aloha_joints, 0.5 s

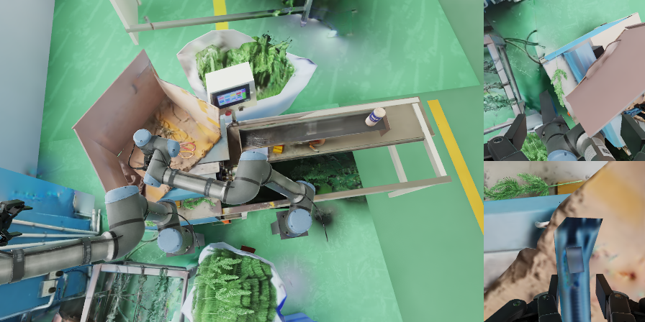R joints -23 -135 -45 -94 100 -110, 388 350 135, -17 1 -98, 8 100 0, 37. L joints 9 -95 -35 -146 80 36, 124 713 555, 19 -7 -98, 87 -45 20, 87. Camera -48 -25 1447, 30 -4 -95, -14 -99 0
[0.155, -1.650, -0.615, -2.541, 1.391, 0.624, 1.00, -0.405, -2.360, -0.777, -1.637, 1.740, -1.915, 0.43]

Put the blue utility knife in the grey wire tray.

[0.155, -1.650, -0.615, -2.541, 1.391, 0.624, 1.00, -0.655, -2.009, -1.072, -1.695, 1.739, -1.915, 0.00]
